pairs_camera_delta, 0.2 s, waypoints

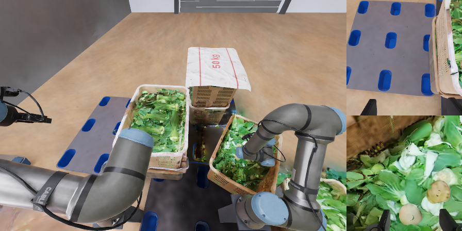R 587 287 1140, -11 40 91, 89 -36 27, 65. L -576 24 578, 2 19 98, 100 1 -3, 88. Camera 1452, -3 -64 -77

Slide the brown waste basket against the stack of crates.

R: position x=+0 y=+0 z=+0 grip=+1 | L: position x=+0 y=+0 z=+0 grip=+1
